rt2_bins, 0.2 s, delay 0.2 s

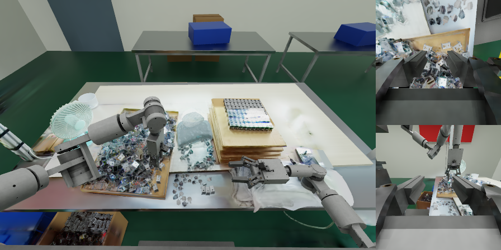R 438 -182 257, -2 100 -1, 100 2 1, 54. L 544 143 168, 1 6 -100, -98 21 0, 40. Base. Camera 105 2 851, 71 0 -71, 1 -100 1

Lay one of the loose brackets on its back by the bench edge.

0 128 128 128 128 128 128 70 133 128 121 127 128 118 118 128 128 128
